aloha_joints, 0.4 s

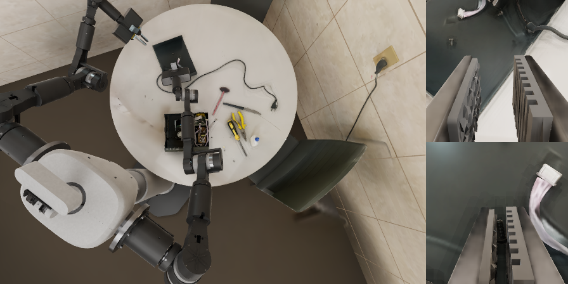R joints -45 114 52 -28 25 28 -16, 639 205 27, 52 56 -64, 73 -68 -1, 5. L joints -131 -89 78 -71 -41 111 80, 629 368 139, 5 -71 -71, -100 -7 -1, 15. Camera 298 -293 1338, 10 7 -99, 58 -81 0
[-2.285, -1.551, 1.356, -1.247, -0.715, 1.935, 1.398, 0.19, -0.793, 1.984, 0.905, -0.497, 0.438, 0.483, -0.278, 0.06]

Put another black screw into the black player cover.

[-2.285, -1.551, 1.356, -1.247, -0.715, 1.935, 1.398, 0.19, -0.793, 1.985, 0.907, -0.492, 0.440, 0.479, -0.281, 0.22]
